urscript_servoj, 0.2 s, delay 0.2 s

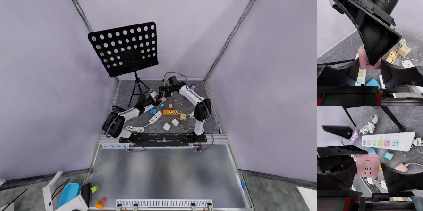R joints 29 111 100 -43 -33 16, 351 14 195, 14 72 -68, 47 -65 -60, 85. L joints -30 83 39 35 24 7, 338 34 191, 57 -81 -15, -82 -57 -4, 60. Camera -151 35 941, 48 0 -88, 0 -100 -1
servoj([0.5070, 1.9366, 1.7417, -0.7497, -0.5793, 0.2783]) # right
rq_move(11) # right
servoj([-0.5235, 1.4549, 0.6785, 0.6097, 0.4259, 0.1284]) # left
rq_move(84) # left

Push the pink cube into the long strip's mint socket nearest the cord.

servoj([0.5078, 1.9343, 1.7308, -0.7459, -0.5834, 0.2788]) # right
rq_move(14) # right
rq_move(124) # left
